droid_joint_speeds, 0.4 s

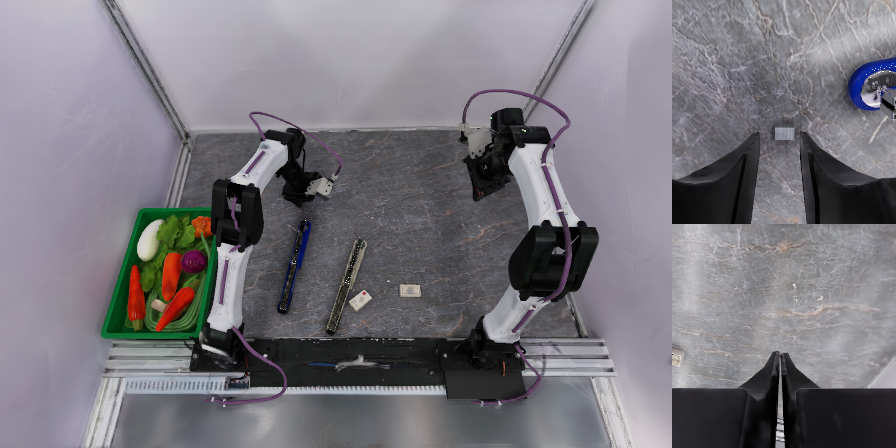R joints -3 101 96 -68 -7 -22, 361 -312 179, 31 12 -94, 35 -94 0, 0. L joints -15 140 123 -75 23 97, 448 145 29, -12 -36 -92, -93 37 -2, 29. Camera -162 16 963, 49 3 -87, 0 -100 -3

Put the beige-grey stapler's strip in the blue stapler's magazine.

[0.00, 0.00, 0.00, 0.00, 0.00, 0.00, 1.00, 0.00, 0.01, -0.03, 0.03, 0.00, -0.02, 0.64]
